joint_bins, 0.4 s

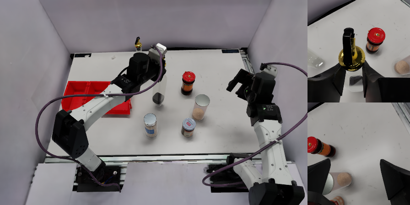R joints -7 50 53 -28 3 22, 300 -335 255, 88 -16 -45, -32 -90 -29, 86. L joints -38 91 78 -6 0 0, 393 1 276, 75 -58 -33, -61 -79 0, 29. Camera -199 17 952, 53 3 -85, -1 -100 -4

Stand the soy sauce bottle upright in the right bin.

128 128 128 128 128 128 255 128 127 129 130 128 128 0
